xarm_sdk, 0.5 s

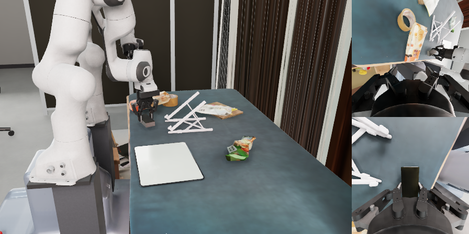R 261 156 38, 1 0 -100, -93 -36 -1, 44. L 197 510 192, 8 -57 -82, 11 -81 57, 85. Camera 249 -1242 591, 11 92 -37, 99 -12 -1
right.set_servo_cartesian([260.6, 155.8, 37.7, -179.4, 0.0, -69.1])
right.set_gripper_position(439)
left.set_servo_cartesian([196.9, 510.1, 191.7, 145.0, 0.0, 7.9])
left.set_gripper_position(848)

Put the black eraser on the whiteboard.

right.set_servo_cartesian([256.0, 150.2, 85.6, -180.2, 0.1, -68.9])
right.set_gripper_position(38)
left.set_servo_cartesian([196.8, 510.1, 191.9, 145.0, 0.0, 7.9])
left.set_gripper_position(850)
